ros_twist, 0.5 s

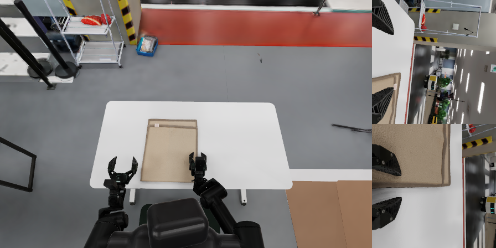R 471 -105 18, 85 -1 -52, -1 -100 0, 43. L 422 302 134, 100 -2 -3, -2 -99 12, 95. Camera 64 -19 1214, 46 -1 -89, 2 -100 2

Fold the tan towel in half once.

right_twist: {linear: {x: 0.004, y: 0.001, z: 0.010}, angular: {x: 0.01, y: -0.02, z: -0.01}}
right_gripper: {position: 0.000}
left_twist: {linear: {x: 0.000, y: 0.000, z: 0.000}, angular: {x: 0.00, y: 0.00, z: 0.00}}
left_gripper: {position: 0.095}
